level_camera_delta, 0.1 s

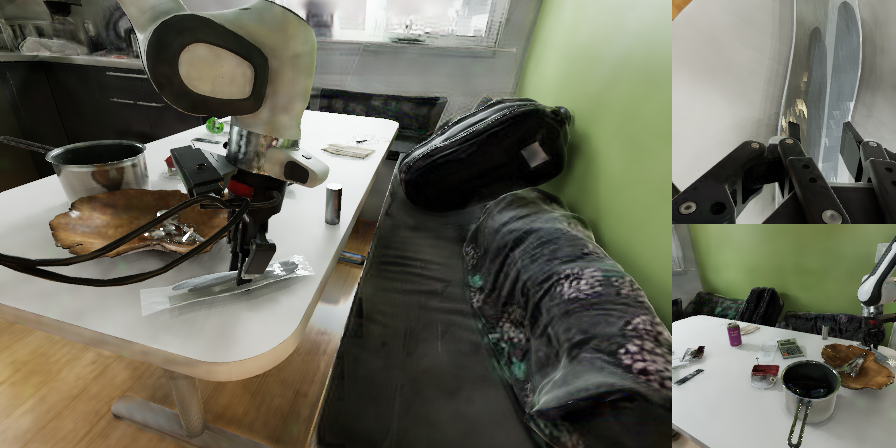R -126 313 388, -22 96 -15, -50 2 86, 34. Camera 331, 3 49 87, 100 -6 0

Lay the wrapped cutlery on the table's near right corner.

R498497499500500500526
